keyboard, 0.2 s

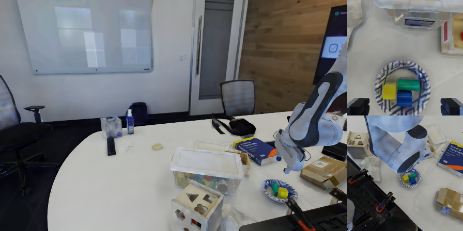R 489 491 732, -14 99 4, 14 -2 99, 78. Camera 660, 1 35 94, 100 -2 0

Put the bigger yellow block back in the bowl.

> x1
